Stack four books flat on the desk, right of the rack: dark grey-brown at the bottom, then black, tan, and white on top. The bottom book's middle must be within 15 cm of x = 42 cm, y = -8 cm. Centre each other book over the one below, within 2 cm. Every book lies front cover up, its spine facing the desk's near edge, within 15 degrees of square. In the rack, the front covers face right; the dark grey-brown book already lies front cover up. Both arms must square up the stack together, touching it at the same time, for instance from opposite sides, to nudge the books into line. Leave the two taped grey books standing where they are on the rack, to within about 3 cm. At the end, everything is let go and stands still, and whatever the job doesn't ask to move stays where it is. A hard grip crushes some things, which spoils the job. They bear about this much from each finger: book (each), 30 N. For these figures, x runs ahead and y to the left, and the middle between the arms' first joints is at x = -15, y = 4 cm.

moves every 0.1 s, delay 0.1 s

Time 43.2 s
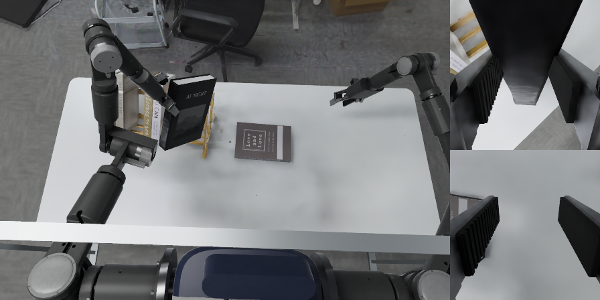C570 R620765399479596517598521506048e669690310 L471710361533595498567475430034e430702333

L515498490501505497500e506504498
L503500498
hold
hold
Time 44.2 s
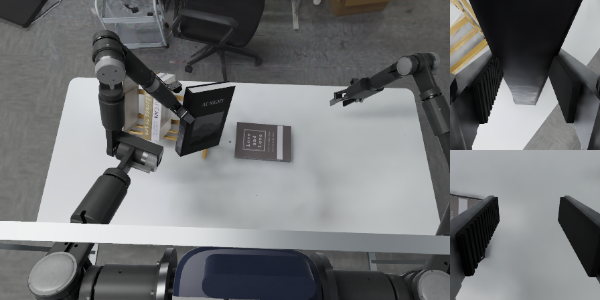C570 R620765399479596517598521506048e669690310 L481712357541591496561469427034e434707331

L530525508496493492500e502527491
L534530508495492491500e502531488
L538534509494491490500e502535485
L539537510493490489500e503538482
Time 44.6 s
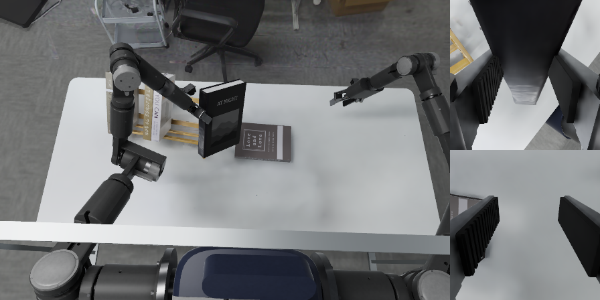C570 R620765399479596517598521506048e669690310 L495722361553585496564457437034e434719327

L541539510493489488500e503540478
L542542510492487488500e503542475
L541544509492487488500e503543471
L541545509492486487500e503543467
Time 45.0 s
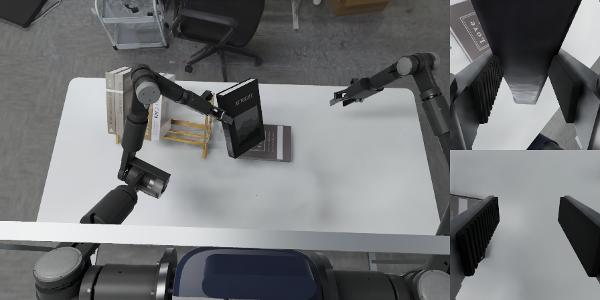C570 R620765399479596517598521506048e669690310 L513737366568573499565440454034e435735318

L540547507492485487500e503543463
L537548505493485487500e503542459
L534547503493486487500e504540456
L531546500492485487500e504536454
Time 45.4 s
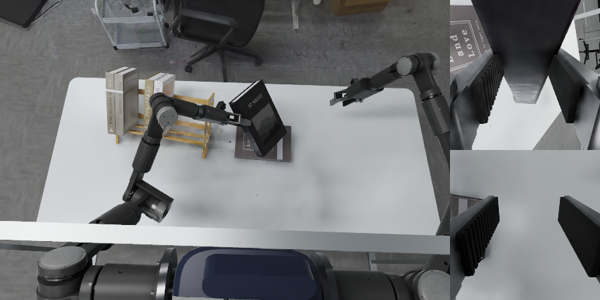C570 R620765399479596517598521506048e669690310 L530754371580559510559423475034e436752302

L528545498492485488500e504534451
L524544494494485488500e504531449
L521540492494485488500e504528446
L517538488494486488500e504524446
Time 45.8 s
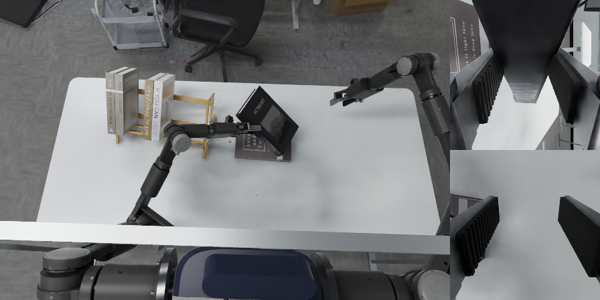C570 R620765399479596517598521506048e669690310 L542772372586543527545411498034e437766280

L514534486495486488500e504520447
L511532483495486489500e503516447
L508528481495487490500e504512449
L506523480496489490500e504509451
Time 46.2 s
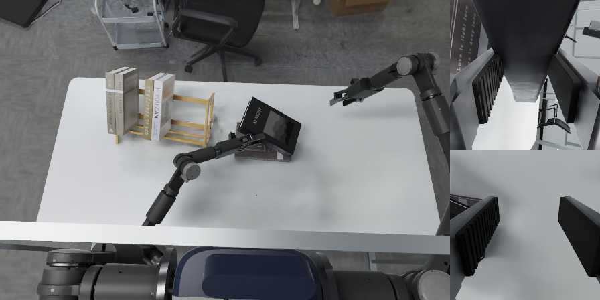C570 R620765399479596517598521506048e669690310 L546784367585530543528405511034e438773259

L504519479496489490500e504506453
L501515479497489491500e503504456
L500513478498491492500e503502459
L499510480497492493500e503500464
